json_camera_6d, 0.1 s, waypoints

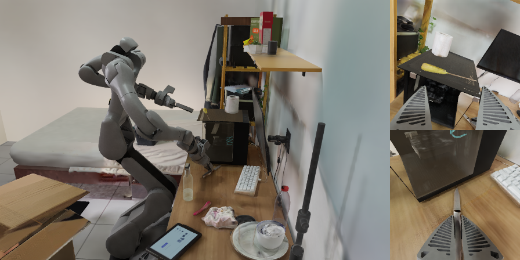R 91 234 1795, 41 54 74, 77 22 -59, 15. L -22 -122 1891, 93 38 4, 4 2 -100, 119. Camera 862, 0 -94 -34
{"right": {"position": [0.091, 0.234, 1.795], "rotation": [0.482, -0.813, 0.326, 0.774, 0.221, -0.593], "gripper": 0.015}, "left": {"position": [-0.022, -0.122, 1.891], "rotation": [0.376, -0.927, -0.002, 0.038, 0.018, -0.999], "gripper": 0.119}}

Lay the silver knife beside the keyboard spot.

{"right": {"position": [0.088, 0.211, 1.784], "rotation": [0.481, -0.810, 0.336, 0.778, 0.217, -0.590], "gripper": 0.008}, "left": {"position": [-0.022, -0.122, 1.891], "rotation": [0.376, -0.927, -0.002, 0.038, 0.018, -0.999], "gripper": 0.119}}
